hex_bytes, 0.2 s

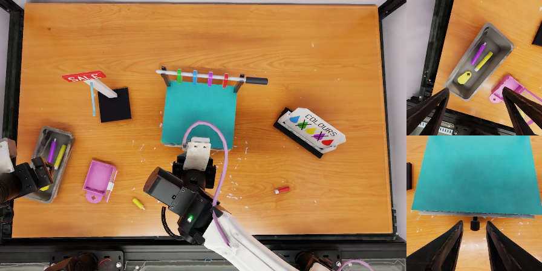R -8 676 2, 5 81 58, 100 1 -9, 36. L -414 641 -46, -7 98 18, 93 0 38, 88. Camera 755, 2 100 8, 100 -2 0

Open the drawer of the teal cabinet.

8078067F78087F4819EA1800800800800800800009
